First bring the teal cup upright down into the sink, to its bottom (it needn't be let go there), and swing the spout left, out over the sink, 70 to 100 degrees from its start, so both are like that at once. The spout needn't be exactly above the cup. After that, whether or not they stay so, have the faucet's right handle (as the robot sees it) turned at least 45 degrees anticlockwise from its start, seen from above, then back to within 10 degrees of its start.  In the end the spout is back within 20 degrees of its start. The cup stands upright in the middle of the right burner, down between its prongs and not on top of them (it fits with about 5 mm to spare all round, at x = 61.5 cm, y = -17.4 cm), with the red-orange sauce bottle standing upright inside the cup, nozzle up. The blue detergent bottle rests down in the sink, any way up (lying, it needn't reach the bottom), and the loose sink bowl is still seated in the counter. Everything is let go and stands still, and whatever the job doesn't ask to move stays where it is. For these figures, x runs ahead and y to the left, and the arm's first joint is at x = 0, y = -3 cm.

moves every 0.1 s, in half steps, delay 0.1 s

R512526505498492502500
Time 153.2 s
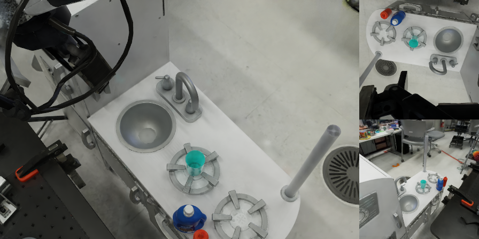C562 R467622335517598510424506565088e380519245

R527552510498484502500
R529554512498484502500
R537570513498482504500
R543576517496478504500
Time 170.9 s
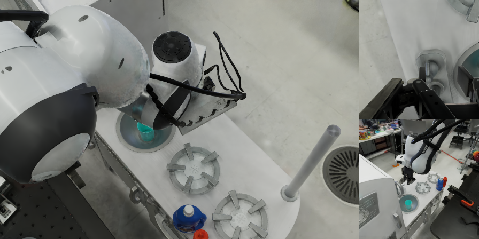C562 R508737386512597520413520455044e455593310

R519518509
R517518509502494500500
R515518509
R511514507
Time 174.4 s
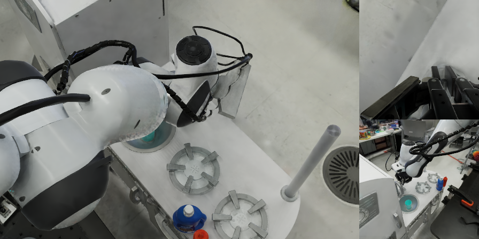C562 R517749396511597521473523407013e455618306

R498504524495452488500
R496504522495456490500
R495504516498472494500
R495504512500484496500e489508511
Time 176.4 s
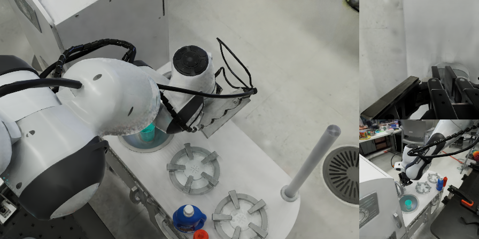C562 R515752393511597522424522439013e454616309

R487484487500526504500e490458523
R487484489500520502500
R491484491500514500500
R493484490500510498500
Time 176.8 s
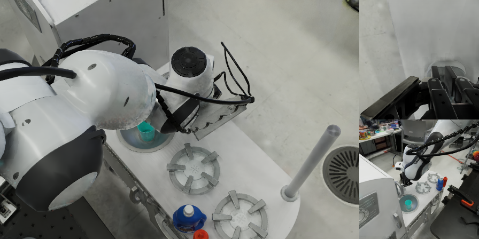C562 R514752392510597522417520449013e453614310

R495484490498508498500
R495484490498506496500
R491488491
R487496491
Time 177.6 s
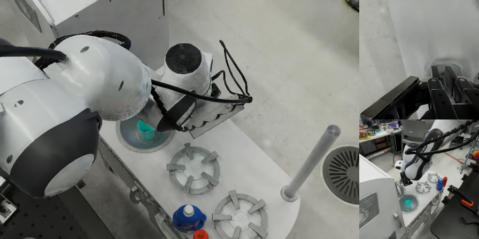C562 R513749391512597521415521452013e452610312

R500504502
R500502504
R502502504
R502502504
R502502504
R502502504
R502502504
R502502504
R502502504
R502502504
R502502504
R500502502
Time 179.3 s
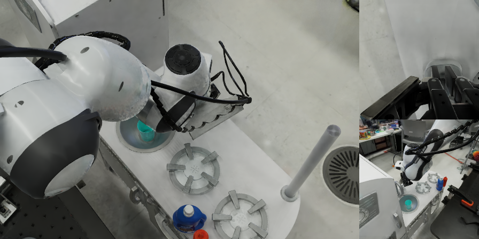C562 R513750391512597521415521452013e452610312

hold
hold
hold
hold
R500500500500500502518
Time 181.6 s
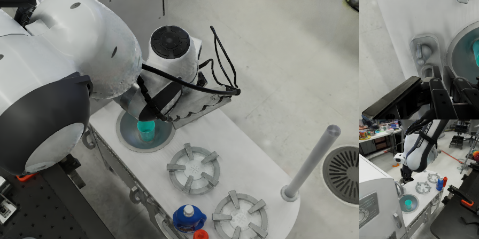C562 R501731389506597524411516457009e453587311

R401434485514534529494
R417444490512530523500
R433454511509526519500
R442462534509522515500
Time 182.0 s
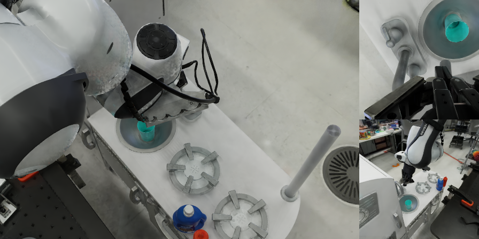C562 R487725389496596529405505469003e454578307

R449468550509520511500
R466488563507516508490
R485508571502512504497
R500514558502510500500
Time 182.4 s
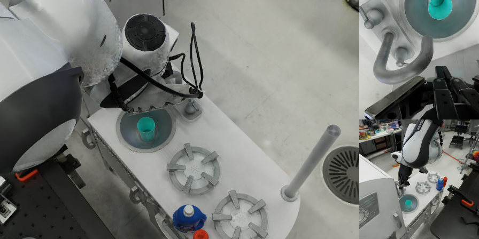C562 R479721397492594533403500475001e453577308

R519528537500510500500
R535540512498508500500
R549534484498508500500
R554526468498506500500
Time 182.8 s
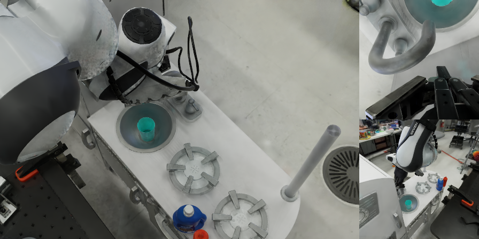C562 R478723402492594534403500477000e452580311

R557516454
R558510446
R568508445
R572508445
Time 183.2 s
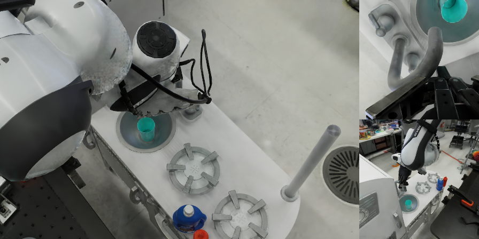C562 R486727396494594533402501479000e455583307

R579506458
R584504474
R576504491
R564504503
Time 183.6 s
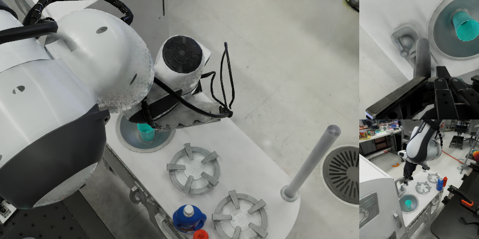C562 R498727388493594533402500479000e460584302

R528504502502500502514
R500500496
R463510485496498500516
R438518474492496499508
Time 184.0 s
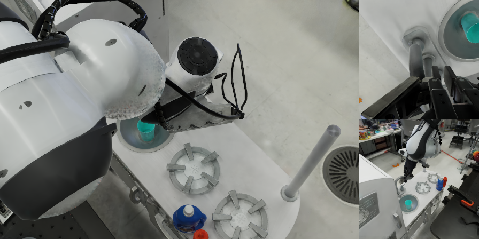C562 R502727388493594533402500480012e461586301

R442516472490498497505
R446530478483498491526
R455544483477498490526
R459554491473498488523
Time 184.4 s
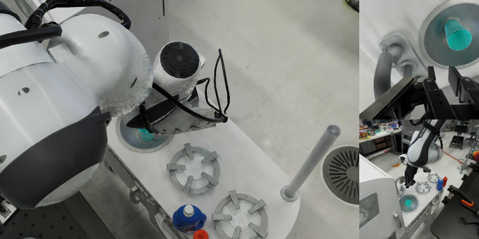C562 R492732386490595530403498476023e459586303

R462560499471496486539
R468564502473496488530
R478562504475498490522
R488556505479500489513
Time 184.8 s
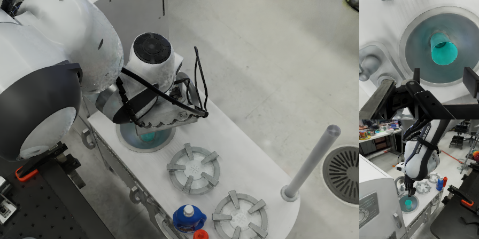C562 R482741385494599515404498472062e450588315

R504538502485502493500
R508530503487502493516e481534519
R510526501490502495517
R510524501490502495514
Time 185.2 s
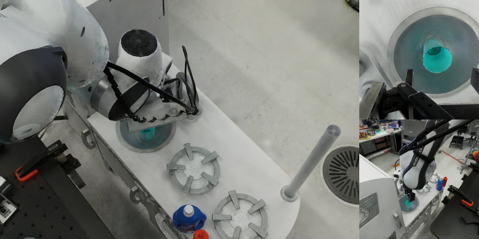C562 R478747385496600508404499471078e444593320

R508524501490502495505
R504522504489502493500
R504522506491502493500
R502520506491502493500
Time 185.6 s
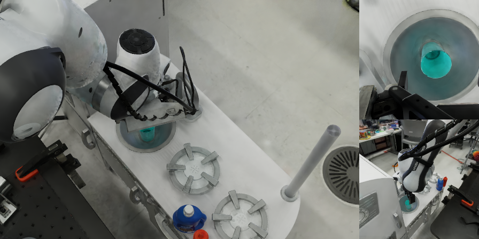C562 R477750385497600504405498470088e443596321

R504520504492502495500
R508514503494502494500
R514508503496502494500
R516504503496502496500
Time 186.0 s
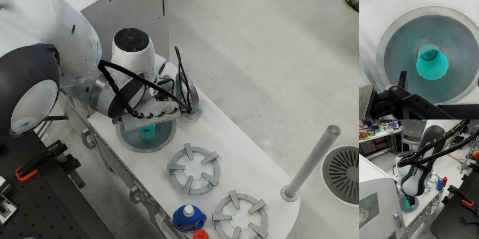C562 R476753386498600501405499469088e441598323

R516502501496504496500
R516502501498504496500
R514502501498504496500
R510502501
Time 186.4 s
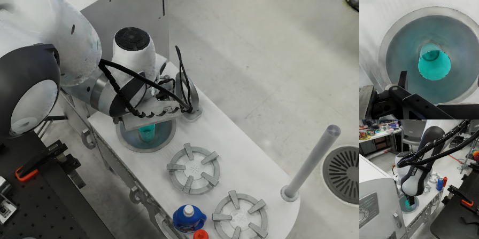C562 R477753386499600501405499470088e440598323

R506502502
hold
hold
hold
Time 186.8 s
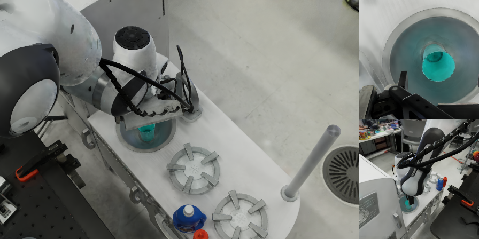C562 R478753386500600500404500471088e440599324

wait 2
R500520500
R500540500
R500556502500500500495
R502566504500500500495
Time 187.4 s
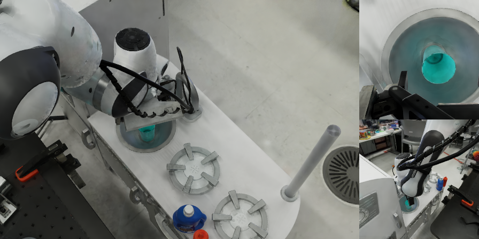C562 R478755386500600500404500471087e440602324

R503564508502500500495
R505556510
R505542512
R505532512
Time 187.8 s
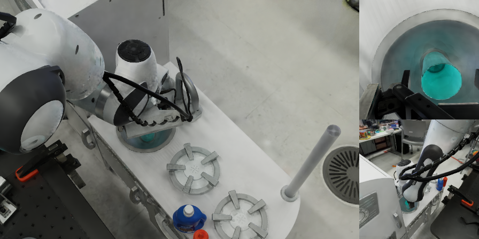C562 R477764385500600499404500471081e439610323

R505518512500498500460
R503510510500498500460
R503504508500498500460
R502502506502500500460
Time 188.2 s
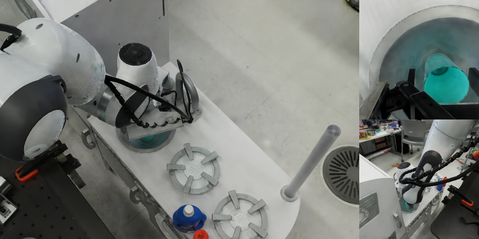C562 R478767386500600499404500471064e439614323

R500502502502500500460
R500502500502500500460
R500502500500500500460
R500502500500500500460
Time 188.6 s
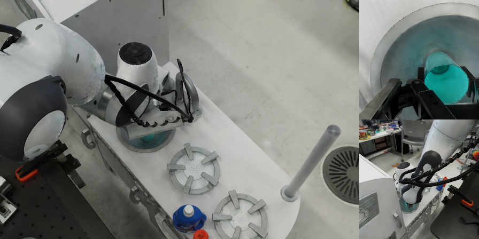C562 R478767387500600499404500471047e439615323

R500502500500500500460
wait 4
R500478500
R500454500
R500410498
R498366496
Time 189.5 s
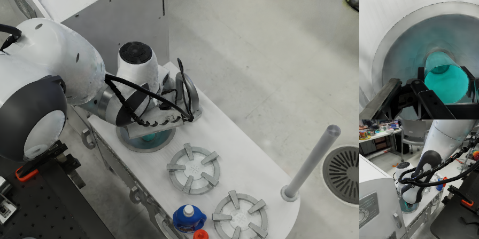C562 R478766387500600500404500471047e439613323

R508336475
R517322455498504502490
R508362447
R513398427498504504490
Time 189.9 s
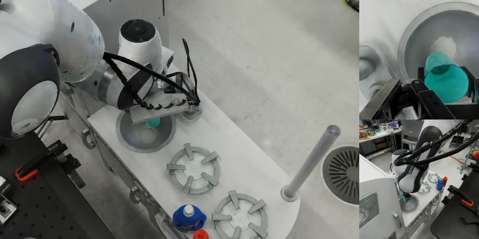C562 R483748389502600501404502472047e440598323

R518430415498506504490
R529446406498506504490
R523456426
R529462430502502504490
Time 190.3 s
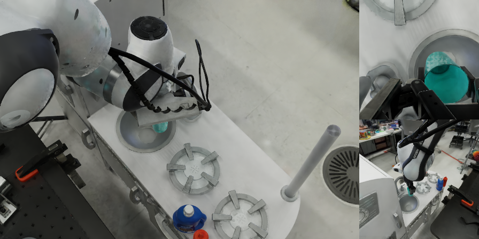C562 R489740379501600498403501476047e444588320

R533466431504502502490
R541470427504504502490
R530472440
R534472439504504502490
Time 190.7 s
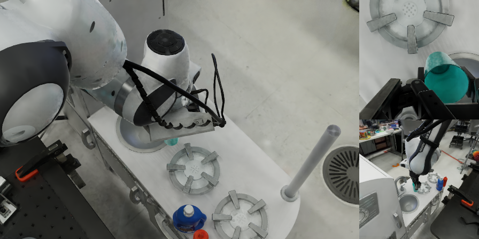C562 R496739369501600498402500479047e448585315

R536472437
R543472431504504502490
R532474444
R536474441504504502490
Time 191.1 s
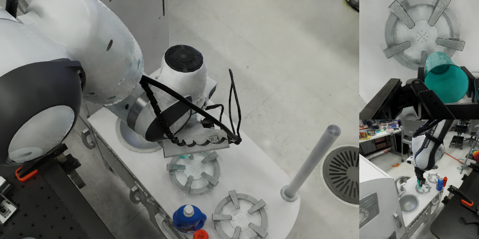C562 R504739360500600498402500482047e453584311

R538474439506504500490
R543474433506504500490
R532474446
R534474441504504502490
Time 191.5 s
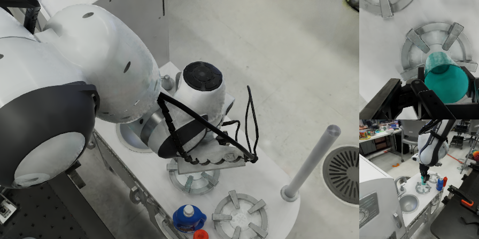C562 R512739350501600498401500486047e457584306

R538472441504504502490
R544472437504506502490
R534474449
R538474447504504502490
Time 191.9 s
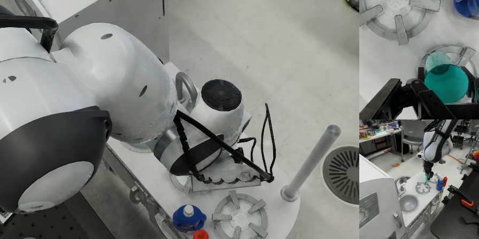C562 R520739341501600498401501489047e461584301

R542476447504504502490
R550478440504504502490
R539478451
R539482451502504504490
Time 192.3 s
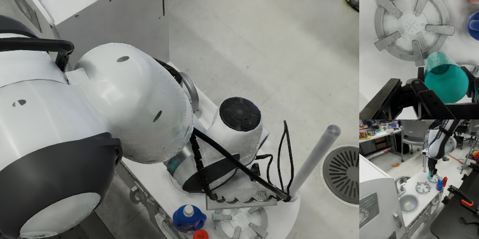C562 R527738332502600499400502492047e464584296

R535486457502504504490
R533490462e519500461
R530492466504502504490e517502463
R522496474
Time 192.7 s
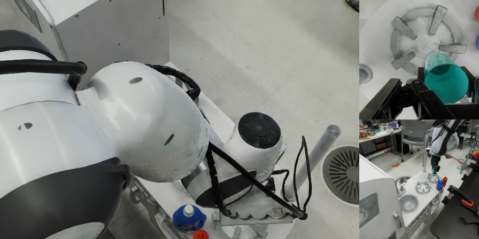C562 R534737324501600498400501496047e466584291

R513504487
R506512498
R502514504
R500516506
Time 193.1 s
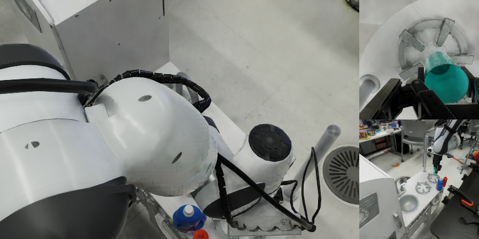C562 R537738320501600498400501497047e468586289

R502514504504498502490
R502512504
R504510502
R504506504
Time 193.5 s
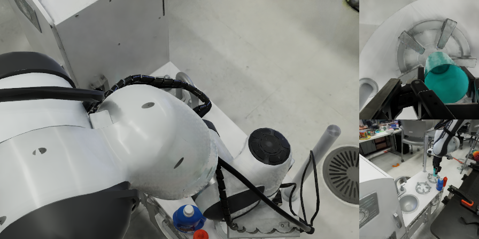C562 R537742320501600498400501497047e468589289

R504500504
R502496506
R500494506
R500492506
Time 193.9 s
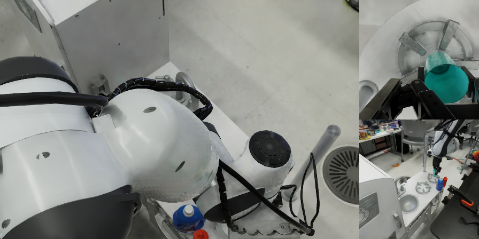C562 R537743320501600498400501497047e468590288

R498492506
R498492504
R498494502
R498494500
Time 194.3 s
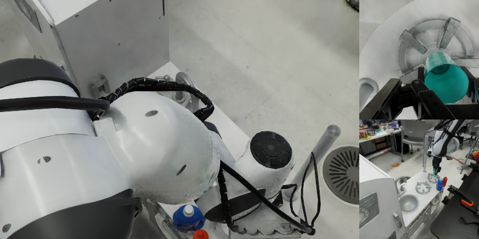C562 R537743320501600500400501496047e469590288

R498494500
R498494500
R498494500
R498494498
R498494498
R496496498
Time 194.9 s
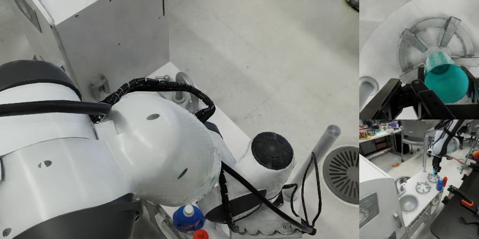C562 R538742321501600501400501496047e469590287

R496498496
R494498496
R494500496
R496498496
hold
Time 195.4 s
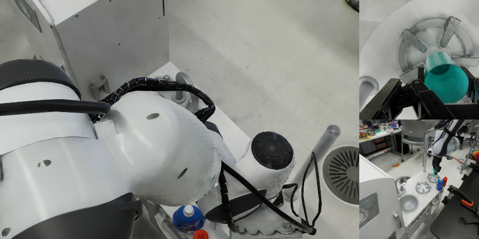C562 R537742320500600500400500496047e469590287

hold
hold
hold
hold
